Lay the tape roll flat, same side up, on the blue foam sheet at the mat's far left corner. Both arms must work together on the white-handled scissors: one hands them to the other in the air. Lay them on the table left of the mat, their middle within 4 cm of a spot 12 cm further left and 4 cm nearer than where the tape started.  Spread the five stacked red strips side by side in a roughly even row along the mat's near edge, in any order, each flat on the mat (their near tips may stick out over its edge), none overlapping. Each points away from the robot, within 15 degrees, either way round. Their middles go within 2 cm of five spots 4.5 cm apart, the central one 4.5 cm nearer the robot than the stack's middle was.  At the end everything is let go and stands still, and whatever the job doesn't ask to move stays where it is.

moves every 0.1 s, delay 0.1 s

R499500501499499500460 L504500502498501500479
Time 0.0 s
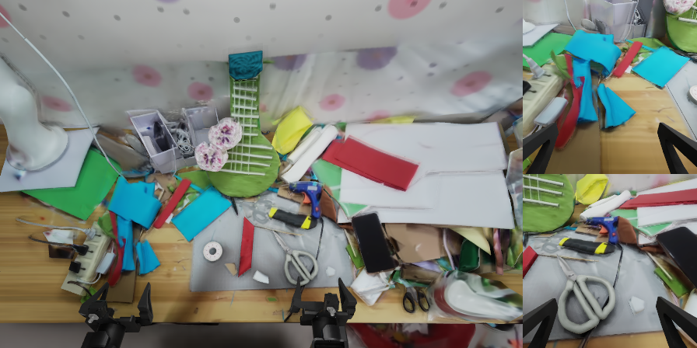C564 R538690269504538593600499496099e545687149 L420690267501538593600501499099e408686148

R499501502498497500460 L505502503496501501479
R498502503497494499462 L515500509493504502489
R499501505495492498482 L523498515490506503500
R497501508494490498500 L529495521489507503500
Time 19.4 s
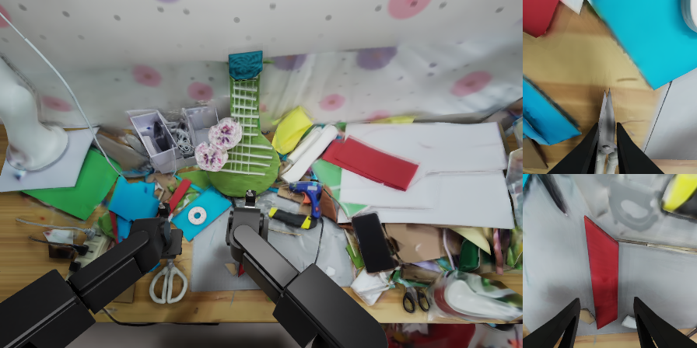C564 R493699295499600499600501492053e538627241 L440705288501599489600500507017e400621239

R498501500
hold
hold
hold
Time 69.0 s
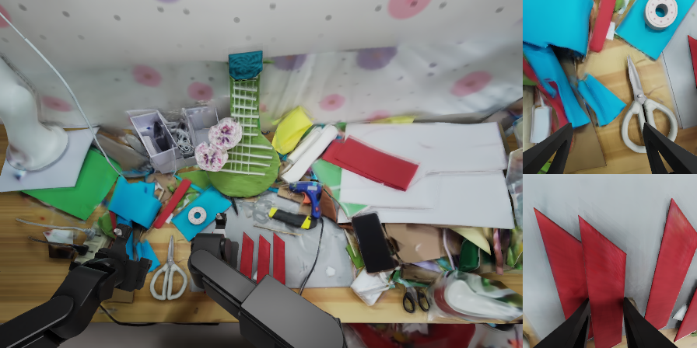C564 R478708283508600497599492494032e524629240 L425687281510591540597500476069e365615219

R508488509503501501500
R505489508
R503490507
R503491507
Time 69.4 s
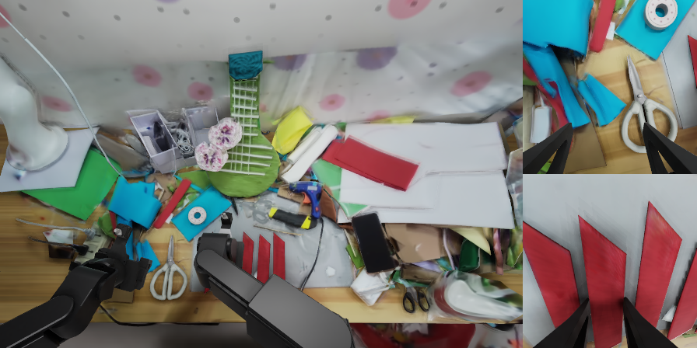C564 R480708283508600497599492493032e526629240 L425687281510591540597500476069e365615219

R503492507
R501492507
R498491506
R498490506
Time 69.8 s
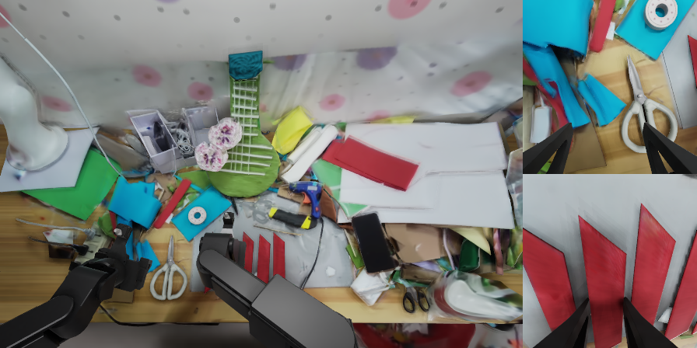C564 R481708283508600498599492493032e527629240 L425687281510591540597500476069e365615219

R498490506
R498491506
R500492507
R500492507
R500494505
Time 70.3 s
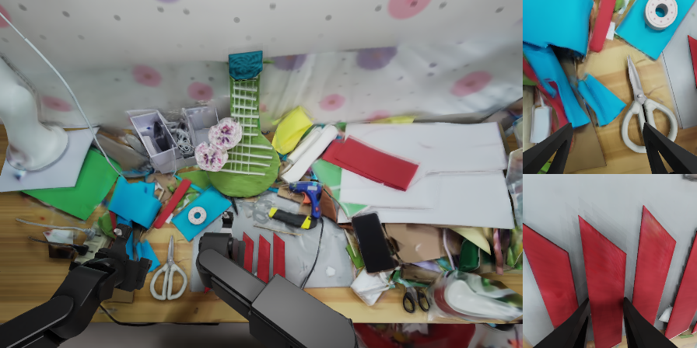C564 R481707284508600499599492493032e528628241 L425687281510591540597500476069e365615219

R501498502
hold
hold
hold
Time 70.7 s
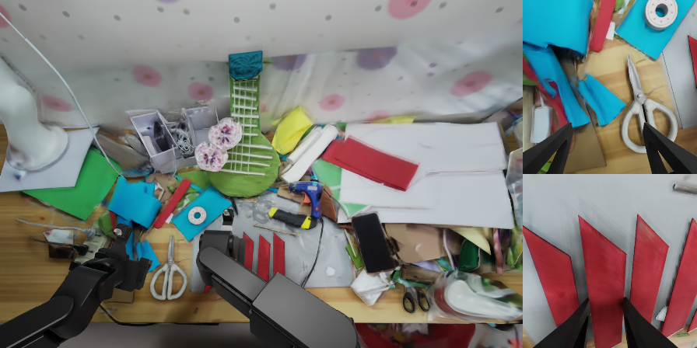C564 R481706285508600499599492493032e528628241 L425687281510591540597500476069e365615219

hold
R498504500498501500500
R498507501497501500500
R500509501
R498509498
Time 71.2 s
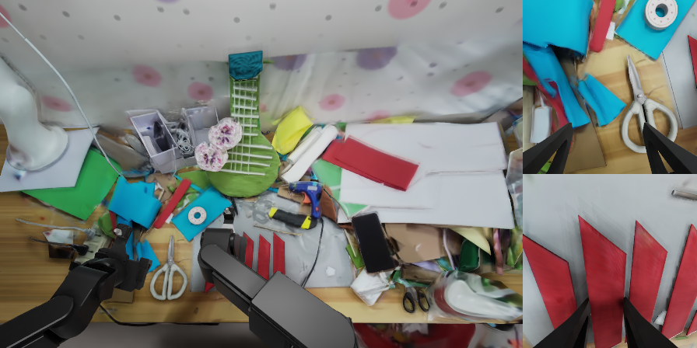C564 R482707286508600499599492493032e527628241 L425687281510591540597500476069e365615219

R497509496
R497508497
R496507496498500500514
R497507495498500500509
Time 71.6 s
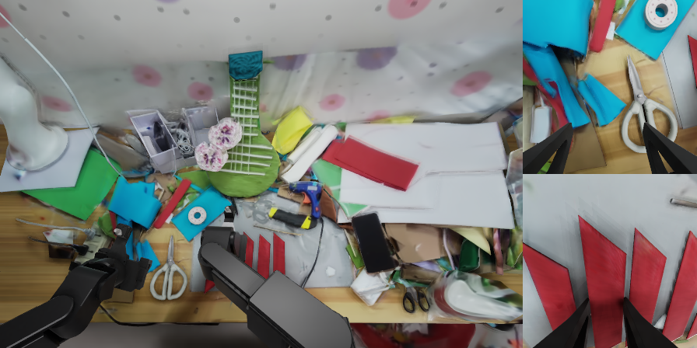C564 R482707288508600499599492493035e526628241 L425687281510591540597500476069e365615219

R497506494498500500505
R498506494
R498506494
R498506494
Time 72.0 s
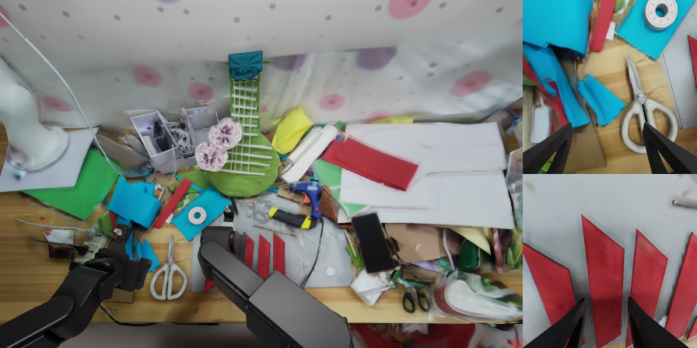C564 R482707287508600499599492493041e525628241 L425687281510591540597500476069e365615219

R498500494
R498493495
R498490498
R499488501
R502482499503500501500
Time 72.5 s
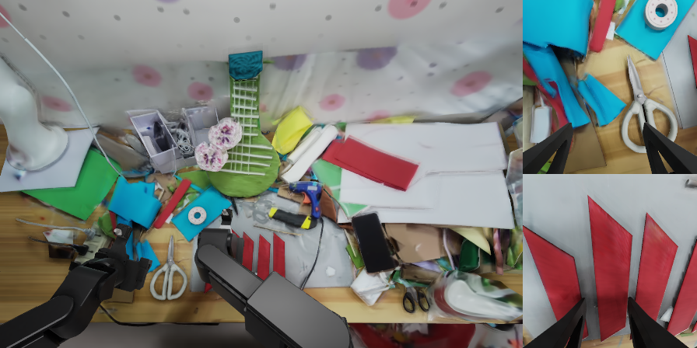C564 R480707284507600496599492493041e527627241 L425687281510591540597500476069e365615219

R503473499505500501500
R500461495509498502500
R495453490512498503500
R491455484512496505528
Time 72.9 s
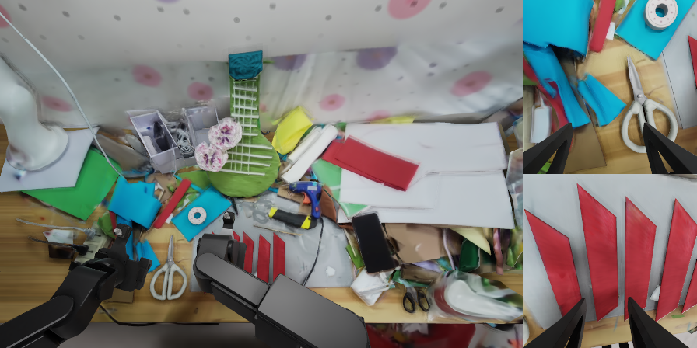C564 R481697280507600503599493489041e533625241 L425687281510591540597500476069e365615219

R491460484512495505528
R494470489509496503517
R497477494507497502500
R499483502506499501500
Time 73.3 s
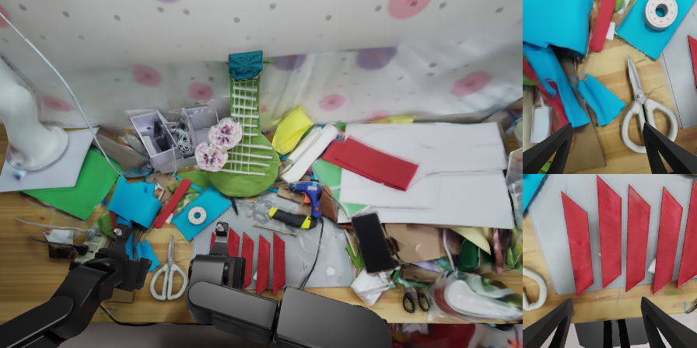C564 R479688273503599514600498492068e539624241 L425687281510591540597500476069e365615219

R501489505503499501500
R503491507
R504491507
R504491507503501500500
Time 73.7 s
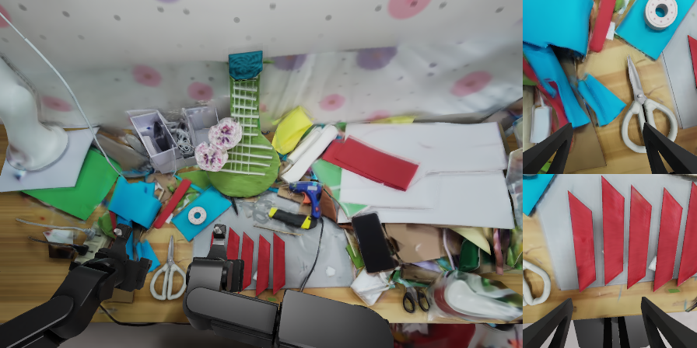C564 R478687273502599514600499493068e540623241 L425687281510591540597500476069e365615219

R503491507503500500500
R501493505
R501497503
hold
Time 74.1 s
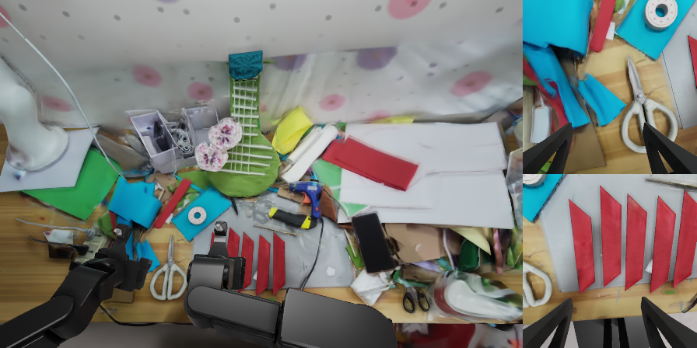C564 R479685274502599516600499493068e540622242 L425687281510591540597500476069e365615219

hold
hold
hold
hold
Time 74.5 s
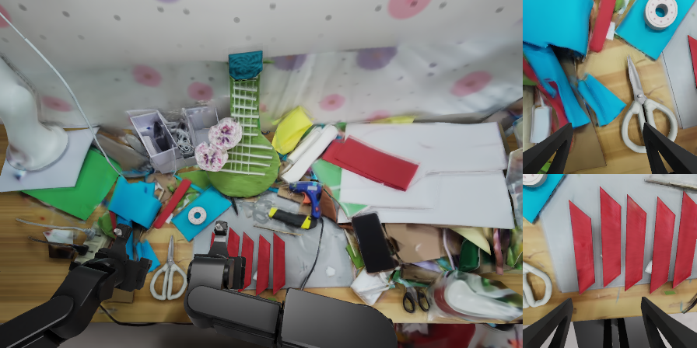C564 R479685274502599516600499493068e540622242 L425687281510591540597500476069e365615219

hold
hold
hold
hold
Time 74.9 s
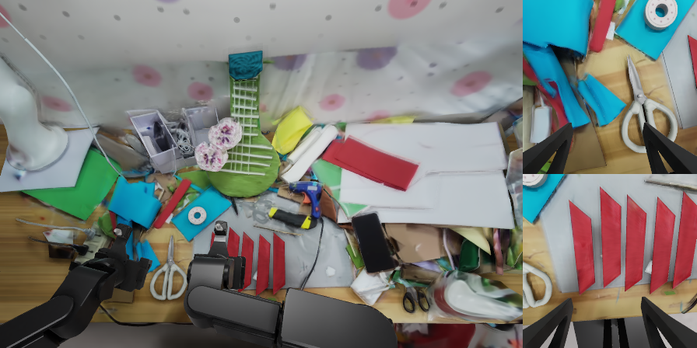C564 R479685274502599517600499493068e540622242 L425687281510591540597500476069e365615219

hold
hold
hold
hold
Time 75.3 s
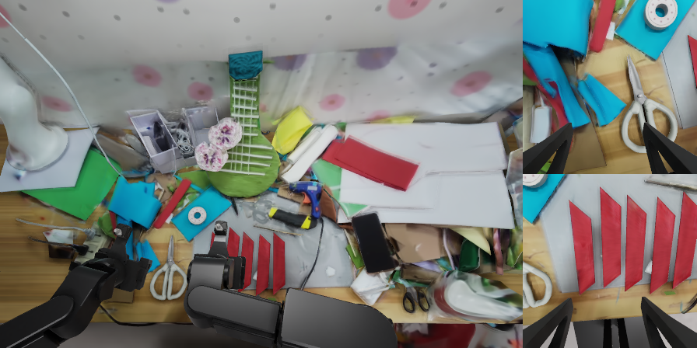C564 R479685274502599517600499493068e540622242 L425687281510591540597500476069e365615219

done
